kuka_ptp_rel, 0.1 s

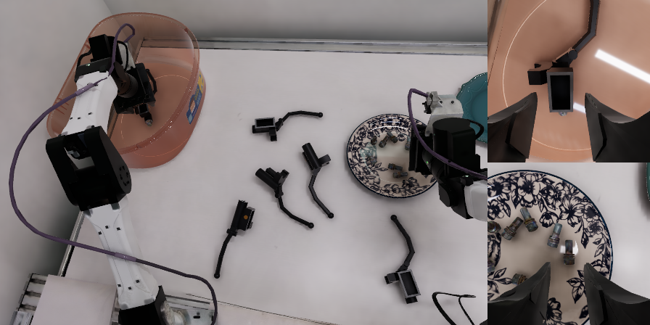R joints 13 97 41 17 7 6, 398 -233 55, 77 4 -64, 6 -100 1, 34. L joints 13 142 123 -44 -1 -4, 543 459 57, 44 17 -88, 34 -94 -1, 51. Camera 2 3 876, 40 18 -90, 7 -98 -16

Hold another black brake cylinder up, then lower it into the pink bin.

R: PTP_REL {A1 -0.07, A2 0.60, A3 -0.18, A4 0.94, A5 0.03, A6 0.07}
R: GRIP(35.3)
L: PTP_REL {A1 0.01, A2 -1.95, A3 -1.10, A4 1.22, A5 -0.02, A6 0.01}
L: GRIP(51.6)
